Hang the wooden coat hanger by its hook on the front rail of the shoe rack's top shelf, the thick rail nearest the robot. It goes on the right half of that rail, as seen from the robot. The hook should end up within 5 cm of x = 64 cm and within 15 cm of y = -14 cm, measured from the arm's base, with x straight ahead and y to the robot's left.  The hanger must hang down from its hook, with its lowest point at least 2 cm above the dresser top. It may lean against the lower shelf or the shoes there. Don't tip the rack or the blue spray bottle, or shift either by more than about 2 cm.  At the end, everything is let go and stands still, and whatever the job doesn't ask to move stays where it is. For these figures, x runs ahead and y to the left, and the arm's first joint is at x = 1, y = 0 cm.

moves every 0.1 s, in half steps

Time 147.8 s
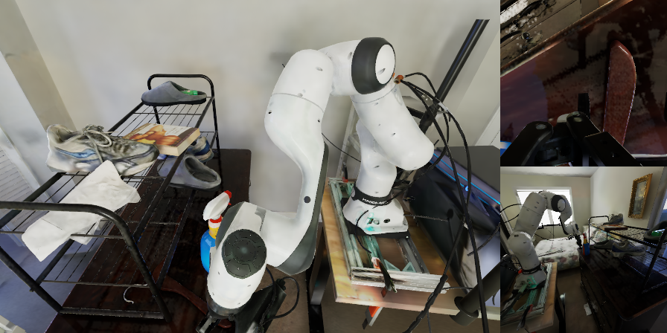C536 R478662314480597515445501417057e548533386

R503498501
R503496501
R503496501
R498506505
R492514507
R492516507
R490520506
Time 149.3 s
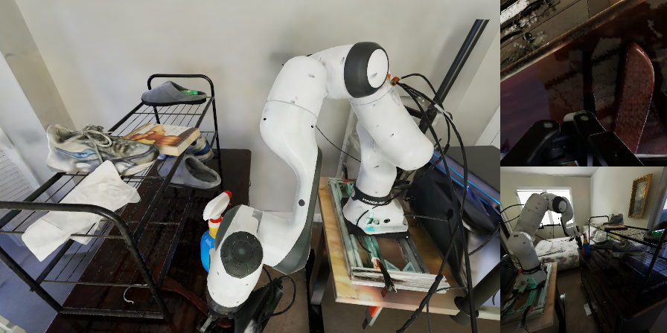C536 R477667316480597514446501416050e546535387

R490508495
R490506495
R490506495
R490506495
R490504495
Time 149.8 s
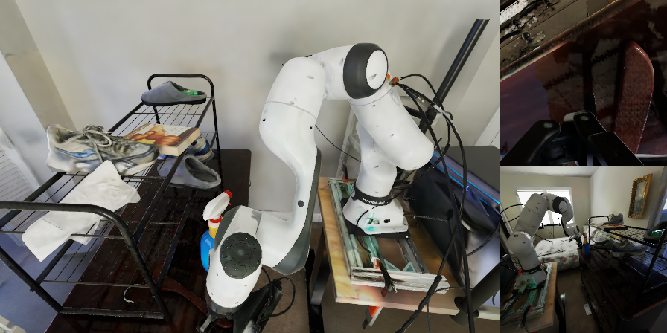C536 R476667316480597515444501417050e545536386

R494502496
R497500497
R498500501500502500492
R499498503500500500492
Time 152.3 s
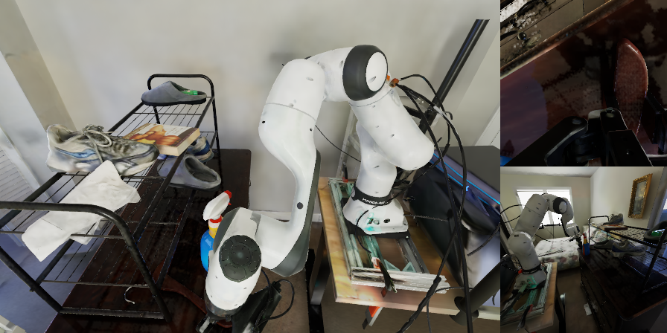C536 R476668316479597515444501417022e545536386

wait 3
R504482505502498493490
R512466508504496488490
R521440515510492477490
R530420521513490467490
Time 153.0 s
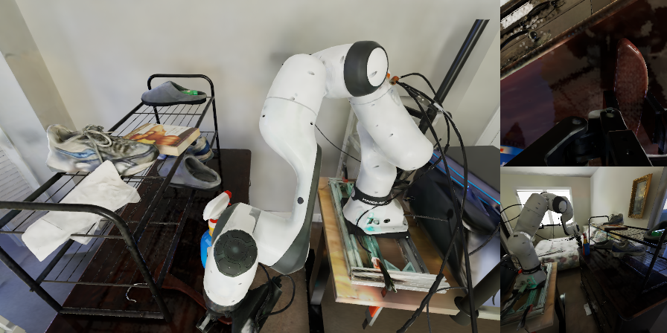C536 R478664317485597516445505417022e546534388

R533410519513486463490
R532408515512486461490
R530414512512484459490
R532420509511484457490
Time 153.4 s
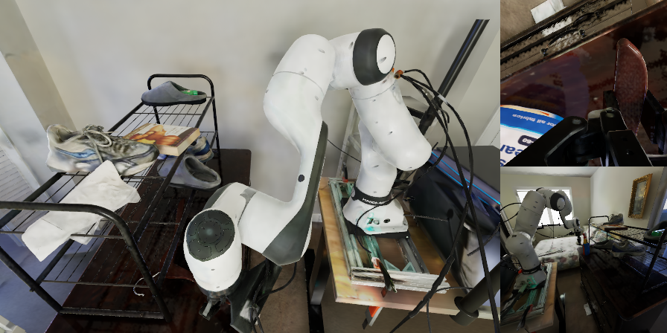C536 R483650321500597524451521415022e549531390

R532428505509484458490
R530432501507484458490
R532438498505484459490
R530444495504486460490
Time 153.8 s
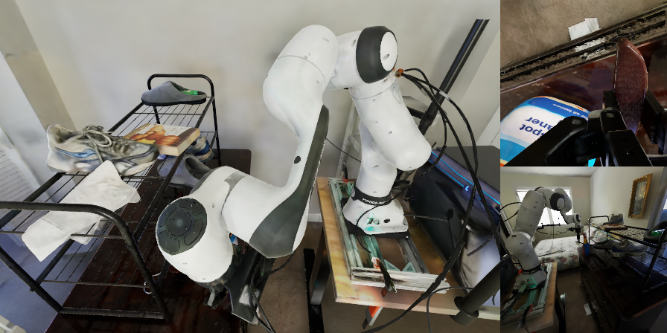C536 R488639324514594531462534414022e550530390

R529450493502486461490
R530456488500486461490
R531460486498486462490
R533462485498484462490
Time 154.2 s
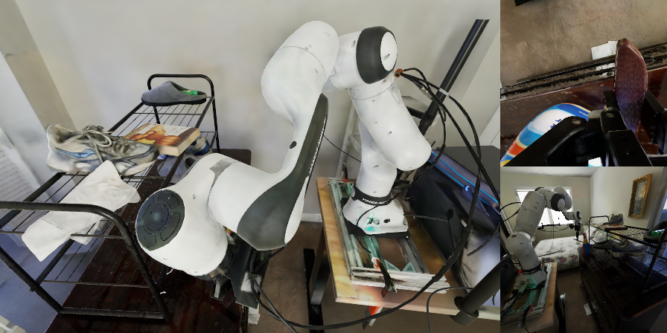C536 R493631326525590535473542413022e549531389

R534462482496482463490
R536462482494482464490
R534462478491480467490
R534460476489480468490
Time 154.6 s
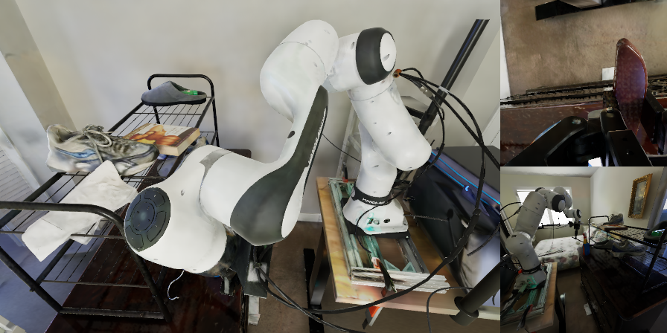C536 R498625326533586538486545412022e549531389

R531460470486478469490
R530458467483476472490
R530456460477476475490
R529454459473476476490
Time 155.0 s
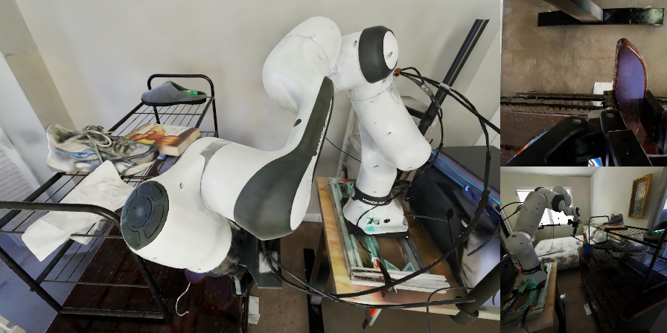C536 R503620323536586537500540408022e549531389

R537446462470474478490
R543438466466474479490
R557424471462474480490
R570418477459474484490
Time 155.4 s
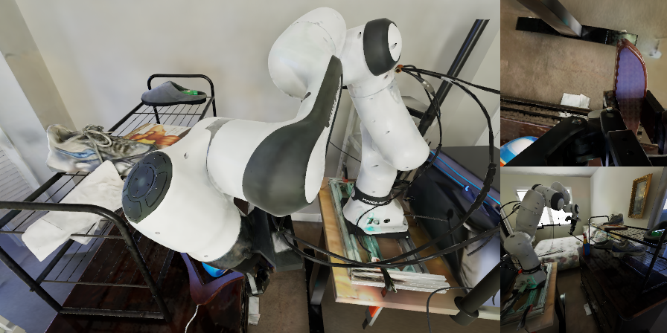C536 R509611317540587529514525404022e553527392

R587410485454474488490
R593406491453476490490
R598398504453478495490
R596394516454480499490
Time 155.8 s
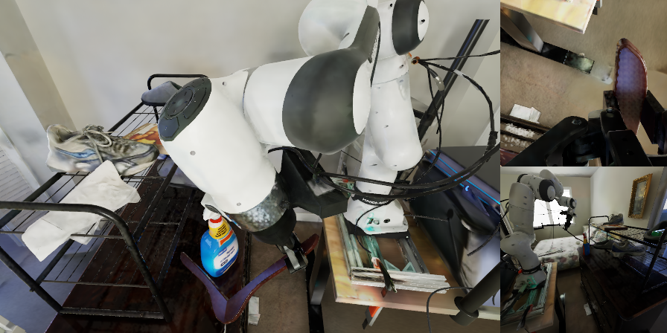C536 R524595315545588514526502403022e567516397

R585388529457484506490
R573384538461486515490
R554376550465490525490
R542360557468490532490
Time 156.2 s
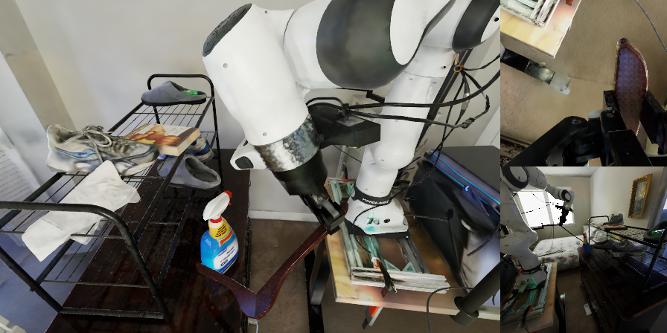C536 R535581321546589499530483406022e597508393

R532358554472492537490
R532364548473490534490
R524408529476492522490
R515446511481492512490
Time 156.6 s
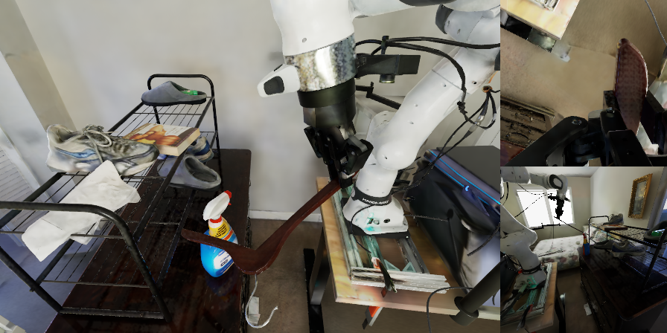C536 R539564329531595493534482408022e621510387

R507474497484492502490
R502486488486492497490
R499484486486492497490
R496480484484492498490
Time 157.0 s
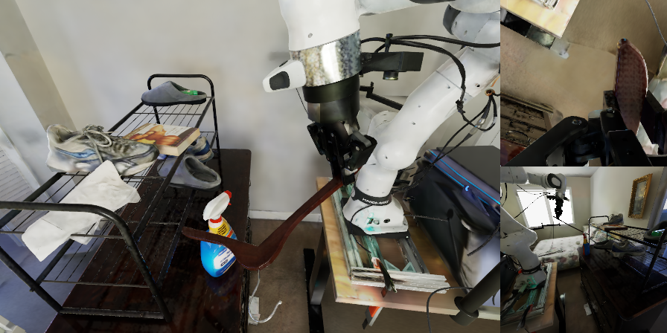C536 R540564330531595491535480408022e624511387

R496478484487492499490
R496482489491494499490
R498488490
R497492493
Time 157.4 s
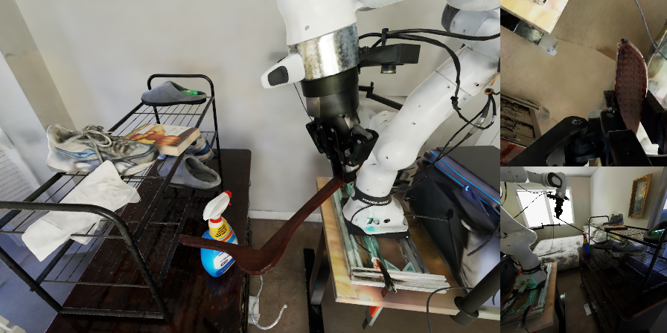C536 R540562328532594488537476410022e624510388

R498494494
R497496497
hold
hold
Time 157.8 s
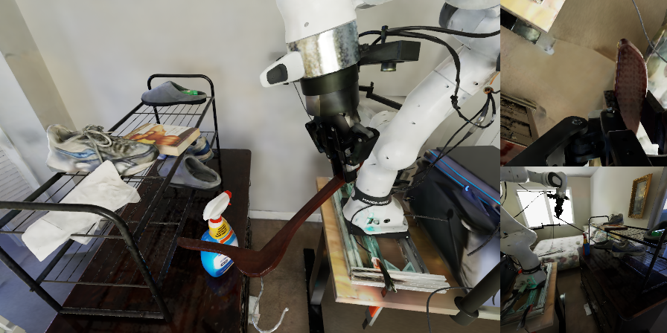C536 R539561328532594487538475411022e623510388

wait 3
R510482509496500506490
R518464514487496511490
R534436538478498520490
R551418557472498526490
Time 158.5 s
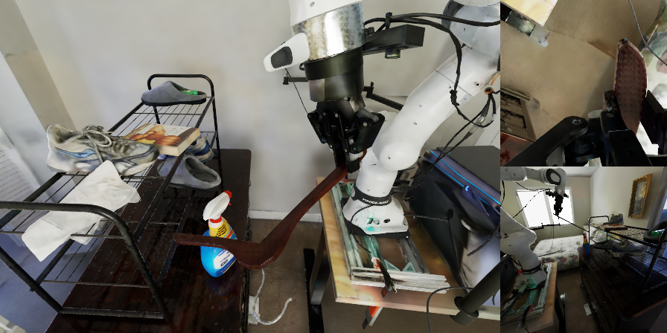C536 R540555330528594482539471413022e627511390

R557430579473502524490
R559452589478506521490
R555474586481510516490
R547494587483512511490
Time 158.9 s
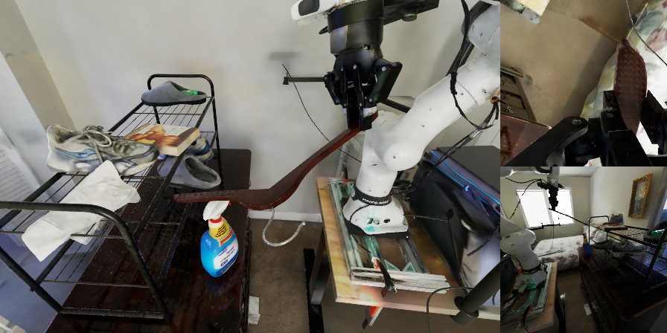C536 R547545342519594472539467414022e641515393

R543506588483514507490
R540512590484514504490
R537518593486514501490
R534520596487514501490
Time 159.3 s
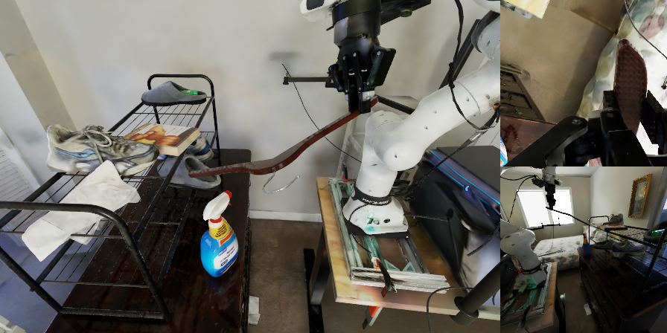C536 R551543355515592464531461413022e649520395

R533524601489514500490
R527524573494510502490
R524524572494510502490
R522526577494510502490
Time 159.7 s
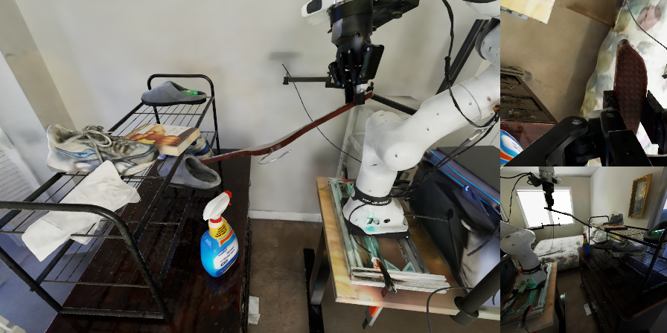C536 R553545367513590459524457413022e654523396

R519528591494512500490
R517524575494508500490
R513524577494510502490
R508526581494510502490
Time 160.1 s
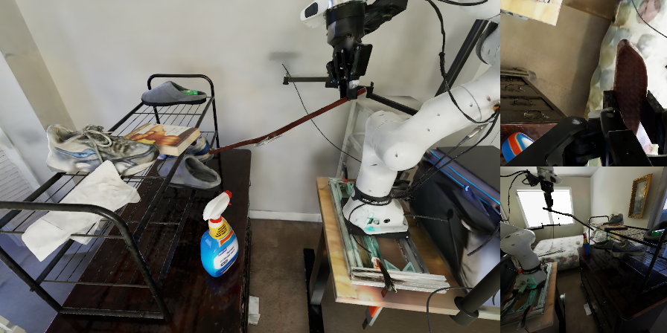C536 R554546379511589456517454413022e656524398

R506526592494512502490
R506524575495510504490
R504524576493510505490
R501526579494510507490
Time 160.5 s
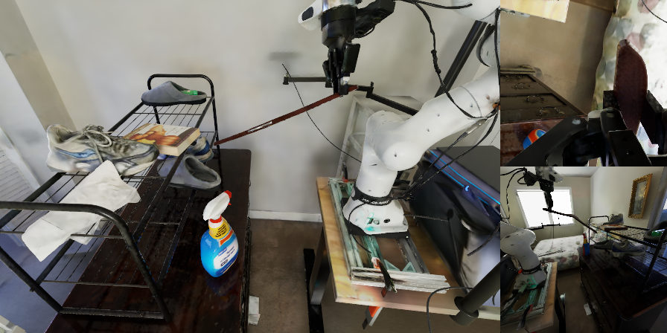C536 R554548390508588452510452413022e656524399

R497528591495512509490
R496526572495508509490
R491528575495508510490
R483532578494510513490
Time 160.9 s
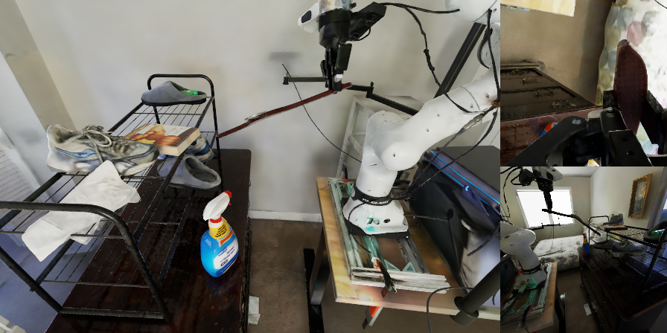C536 R554550402504586449506449414022e656524400

R479536590494512513490
R483532571494508513490
R484536573494508513490
R483540576494508513490
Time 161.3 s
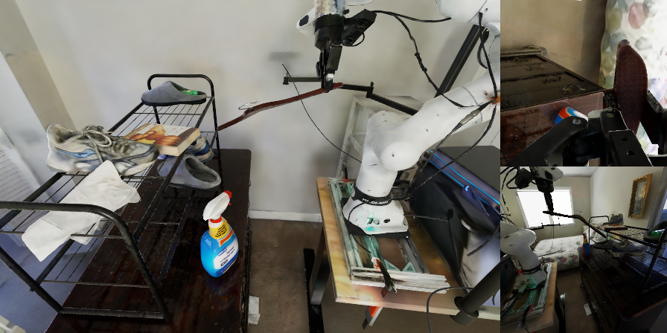C536 R552553413497584447502447416022e656524402

R482546586494510513490
R486540568494506513490
R483546567492506514490
R481552567492506514490
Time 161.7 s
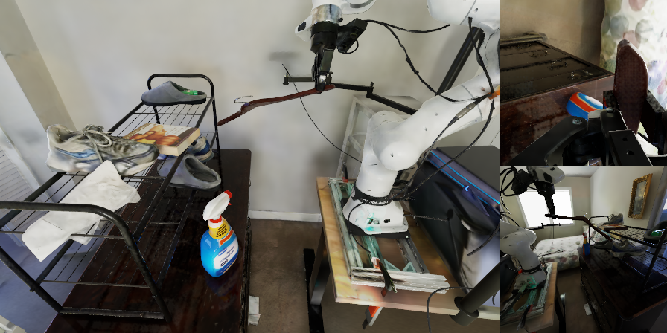C536 R550557424491582443499443418022e655523404

R479560577492506514490
R484552562494504513490
R480558557492504514490
R474564555491502514490
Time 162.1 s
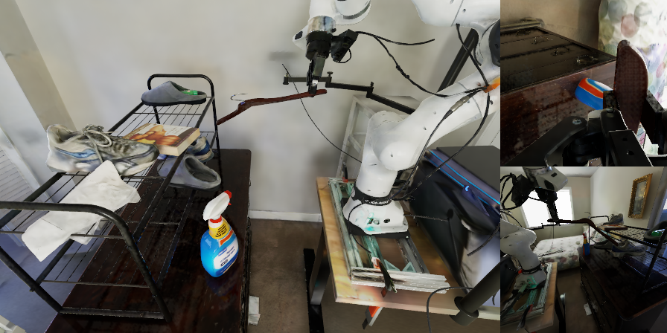C536 R547563434485579440498439421022e652521406

R470574561490502517490
R476562548491500514490
R469566542491500514490
R463570538490500517490
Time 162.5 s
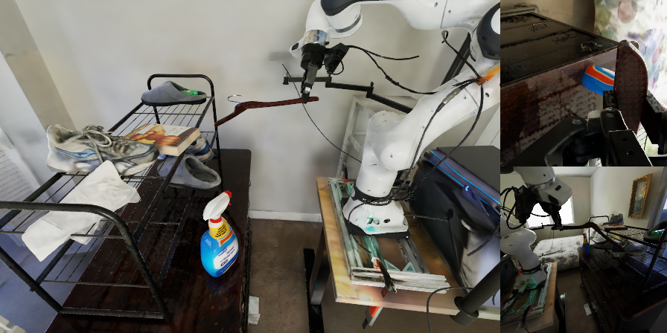C536 R544572442480575437499435424022e649518410

R455576539487500520490
R461562526488498518490
R459564522487500520490
R453566523485502523490
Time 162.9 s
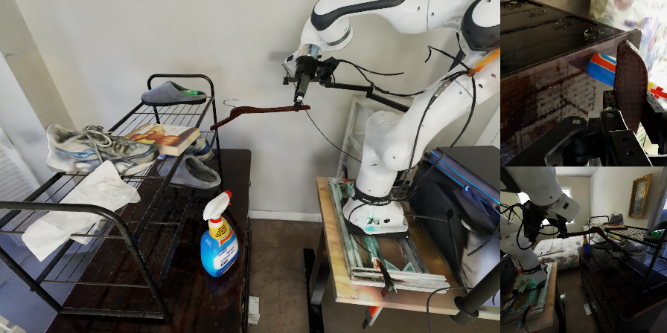C536 R539582449475570433501431427022e644516416

R449576524482502526490
R459562516485502523490
R459570512486504525490
R455574507486506529490
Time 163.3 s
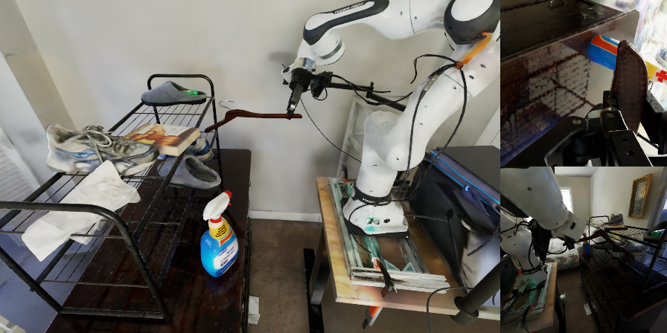C536 R534591453467563430506427432022e638514421

R451582506485506534490
R462568502488506529490
R462572496488508530490
R460576492487510533490
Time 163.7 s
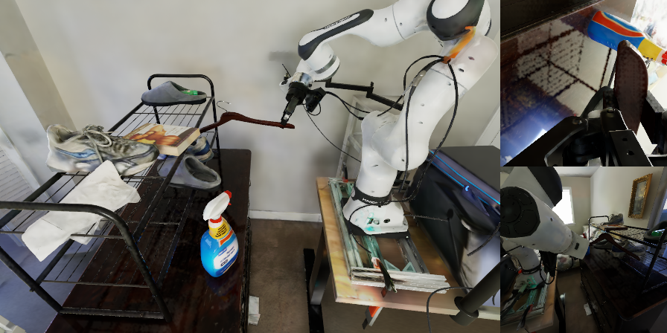C536 R529601455457554427512424436022e632513427

R461578488486510536490
R457586489483514539490
R454590492482516541490
R461576494485514534490
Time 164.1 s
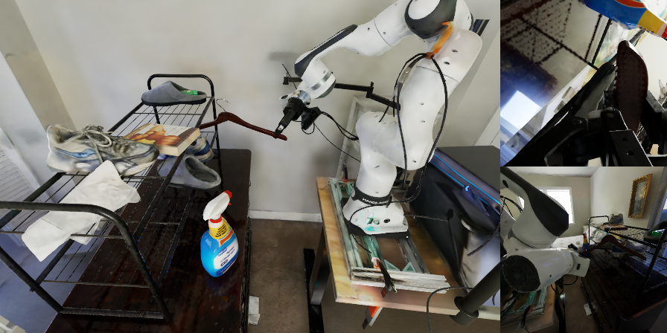C536 R523612455444538426521421443022e625514436

R457576500485516534490
R448572505482518537490
R454552503483516533490
R443544503475518536490
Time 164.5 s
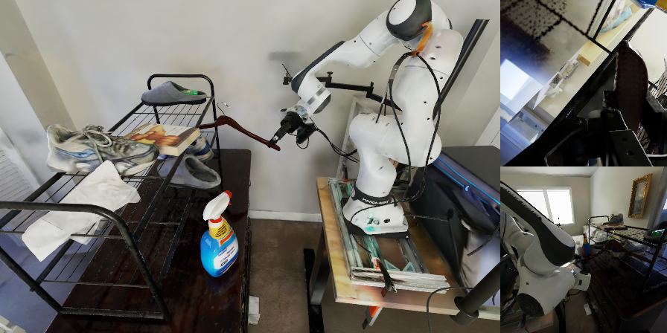C536 R518623457435528429526421445022e622519449

R430540508470522540490
R436530506473520534490
R432530501470520533490
R433526494471518531490
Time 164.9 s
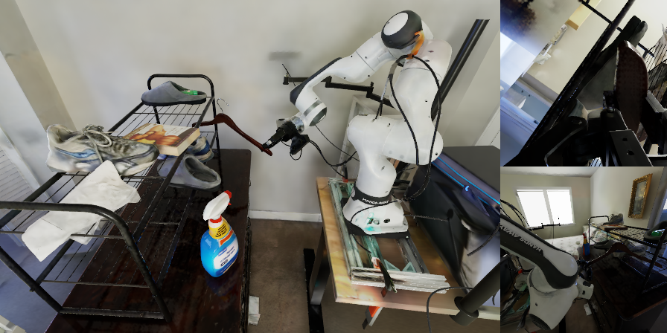C536 R511629460427513433531419450022e628532463

R435524493474518527490
R441522491477516524490
R453516489482512520490
R461514488485510517490
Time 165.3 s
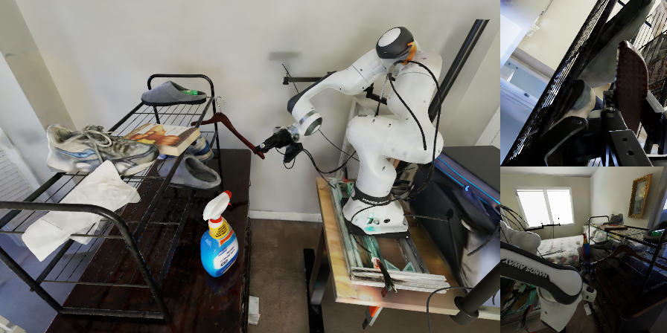C536 R504632460422501438534417456022e631544472

R468514485488510513490
R472514483489508511490
R473516481489508511490
R474516478489508511490
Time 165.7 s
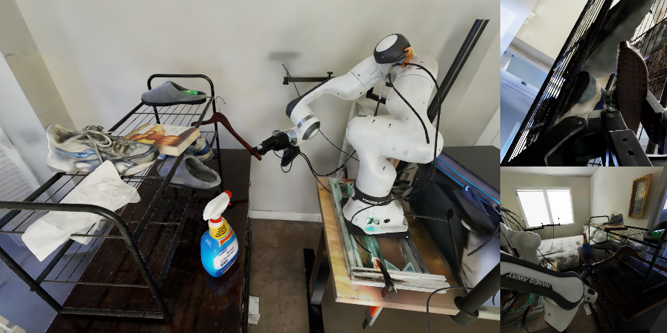C536 R501634461420497441535416458022e632550475

R474516478489508511490
R476514477491506510490
R480510478493504509490
R485508478494504507490
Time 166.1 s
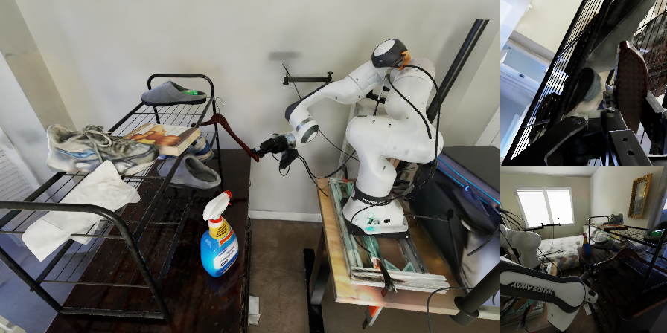C536 R499635461418493442535415460022e632554477

R487506479496502506490
R491504478498502505490
R491504478
R493504477
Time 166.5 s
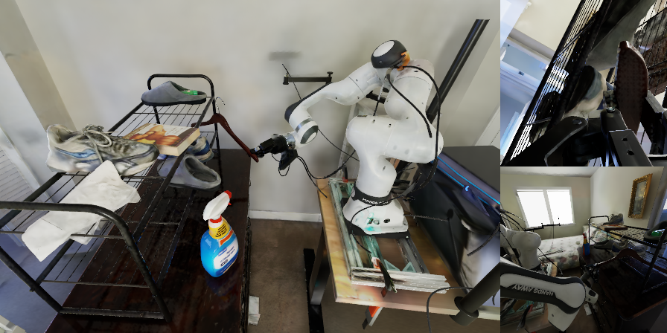C536 R498635461418492443536415460022e632555477

R493504477
R496502480
R499500487
R502500495
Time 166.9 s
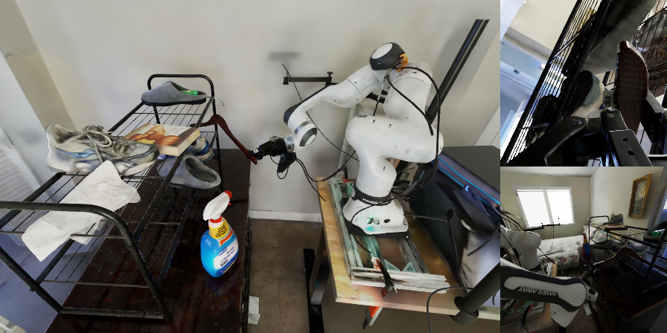C536 R497636458418490443537416461022e632557478

R504498500
R505498502
R505498502
R505498502
R504498500
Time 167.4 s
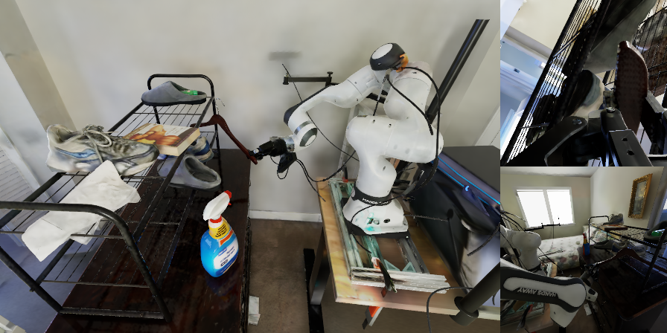C536 R497636458418490444537416461022e632558478

R504498499
hold
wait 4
R485500512
R473502524
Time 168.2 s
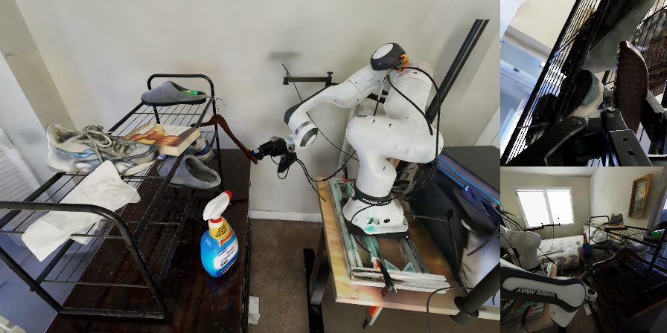C536 R498636458418490444537416461022e632557478

R461502537
R451504545
R447504534
R445504519
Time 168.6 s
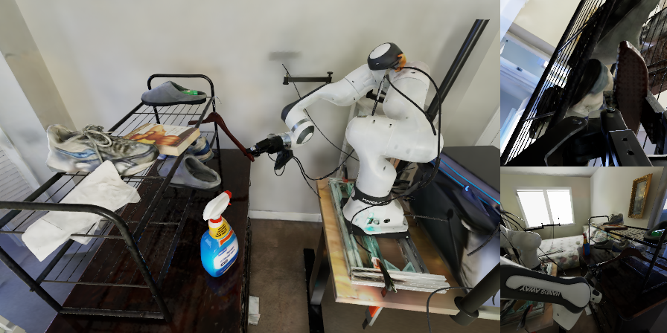C536 R494636462418492443537417458022e630558479

R446502506494500500490
R446500500492500501490
R450502505492502501490
R451506511492502501490
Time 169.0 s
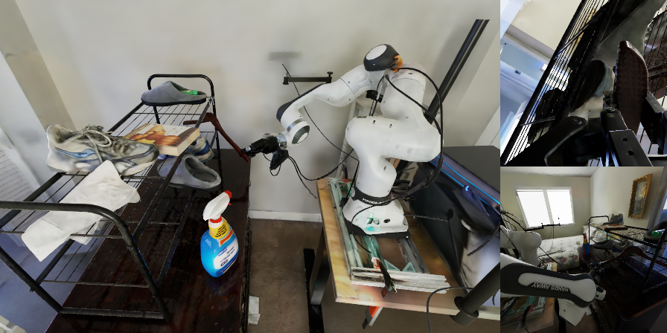C536 R489635461419492442537417458022e627560481

R452514521494502500490
R455522526494502500490
R463520525494502500490
R472524522492502501490
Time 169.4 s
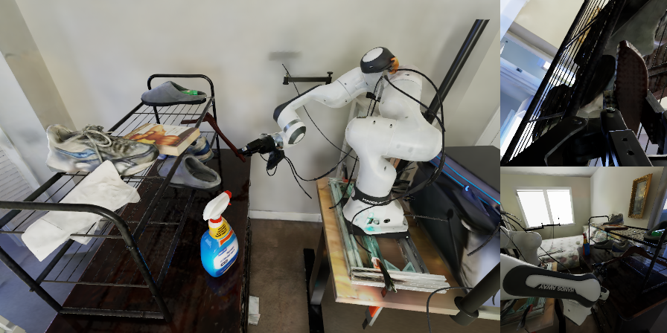C536 R485636462418492443537417458022e625562483

R481528516492500501490
R484532515494500500490
R487532511494500500490
R489532511
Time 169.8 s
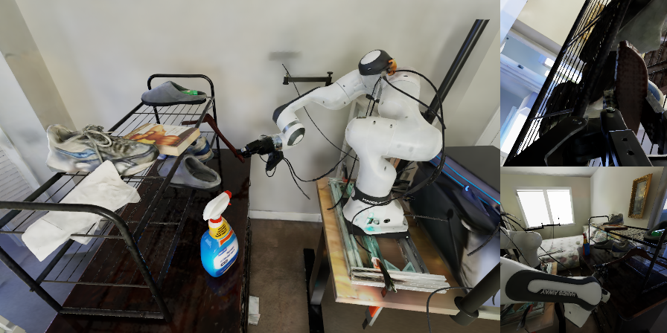C536 R484638464418491444537417459022e624564483

R490534508
R490536508
R492532507
R491526506
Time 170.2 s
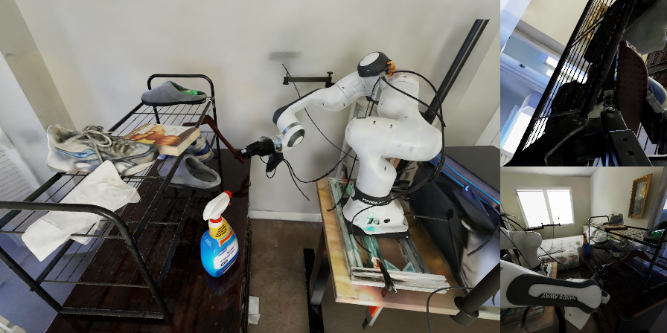C536 R484640465417491444537416459022e624566484

R491522504
R490520502
R490518502
R490516502
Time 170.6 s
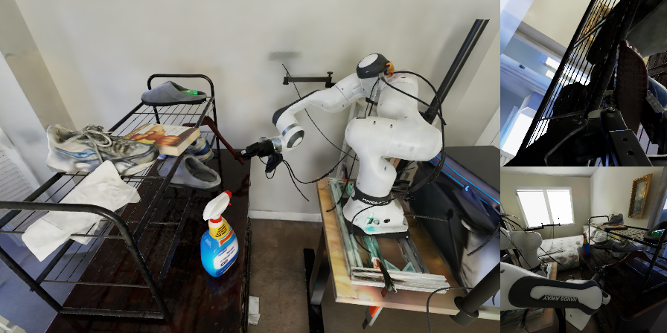C536 R484642465418491444537417459022e623568485

R493510503
R496504501
hold
R503496501
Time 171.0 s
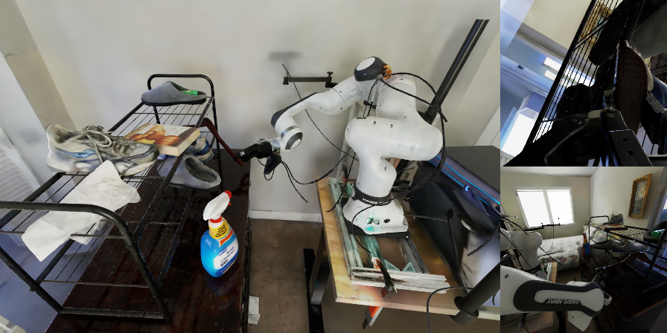C536 R482643465418490444538416460022e622571485

R504494500
R504494500
R504494500
R504494500
R504494500
R504496500
R504496500
R504496499
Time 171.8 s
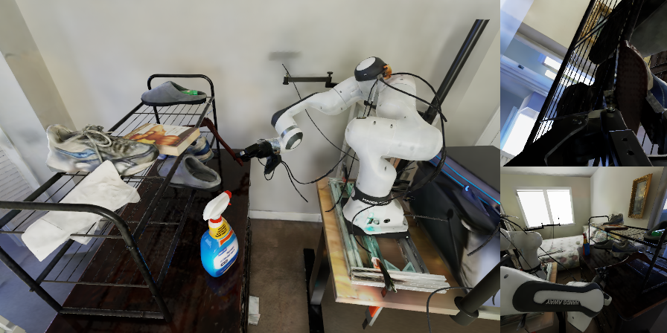C536 R483643465418490444537416461022e623571485

R504496499
R503496497
R502496495
R502498495
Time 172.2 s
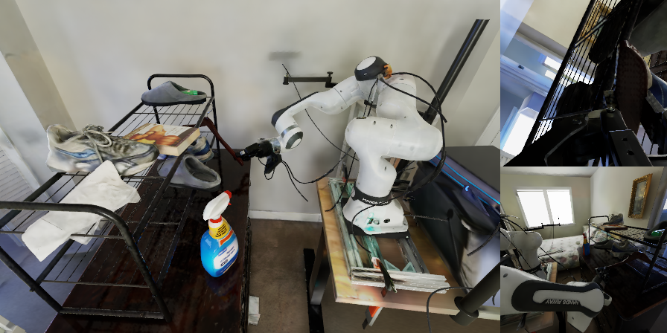C536 R483643466418490444537416460022e623570485

R502500495
R502500495
R500500496
hold
